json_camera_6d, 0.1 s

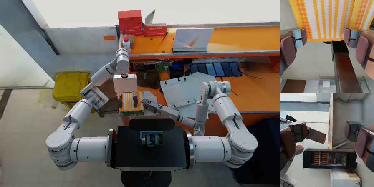R 23 78 1260, -91 -36 22, 3 47 88, 101. L -92 91 1240, 2 72 70, 100 -1 -2, 102. Camera 1280, -2 -47 -88
{"right": {"position": [0.023, 0.078, 1.260], "rotation": [0.419, -0.808, 0.414, 0.026, 0.466, 0.884], "gripper": 0.101}, "left": {"position": [-0.092, 0.091, 1.240], "rotation": [0.010, -0.695, 0.719, 1.000, -0.008, -0.022], "gripper": 0.102}}

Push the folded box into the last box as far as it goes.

{"right": {"position": [0.024, 0.081, 1.258], "rotation": [0.415, -0.809, 0.416, 0.022, 0.466, 0.885], "gripper": 0.100}, "left": {"position": [-0.092, 0.091, 1.240], "rotation": [0.010, -0.695, 0.719, 1.000, -0.008, -0.022], "gripper": 0.102}}
